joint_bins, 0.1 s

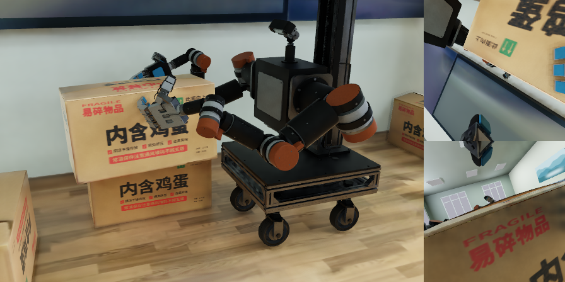R joints 159 -86 74 106 18 -101 -69, 516 -334 743, -11 99 13, -57 -17 80, 142, tips -101 -34 150, -171 -210 119, -143 -230 115, -112 -247 115. L joints -147 -90 -85 66 -54 -69 109, 568 73 745, -58 -73 36, 28 -60 -75, 140, tips -104 36 147, -154 200 130, -123 215 130, -94 233 128. Camera 938 1619 1111, -32 -88 -34, -94 34 0

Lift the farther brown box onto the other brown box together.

128 129 129 129 129 127 127 255 128 128 128 128 128 128 128 128 128 128 128 128 128 127 129 127 129 129 127 254 128 128 128 128 128 128 128 128 128 128 128 128
